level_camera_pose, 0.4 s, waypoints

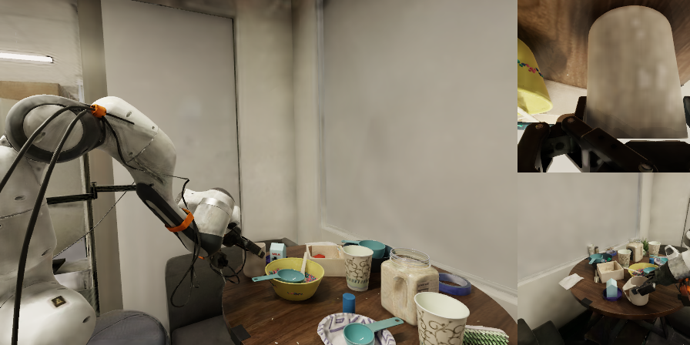R -18 333 863, 62 64 44, -58 0 81, 88. Camera 406, 0 6 100, 100 2 0
R495583466562564544442500581088

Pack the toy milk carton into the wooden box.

R490571462562565545442500581088
